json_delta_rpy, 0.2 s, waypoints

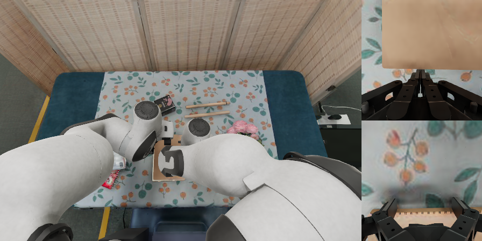R 413 -49 8, 0 11 -99, -100 1 0, 85. L 437 107 75, -2 11 -99, -100 -1 2, 1. Camera 194 -26 878, 41 0 -91, -3 -100 -1

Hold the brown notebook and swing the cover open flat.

{"right": {"position": {"x": -4.8, "y": 7.9, "z": 1.1}, "rotation": {"roll": -0.3, "pitch": 0.1, "yaw": 1.0}}, "left": {"position": {"x": -2.9, "y": -19.0, "z": 26.3}, "rotation": {"roll": -13.8, "pitch": -0.7, "yaw": -0.4}, "grip": 0.00}}
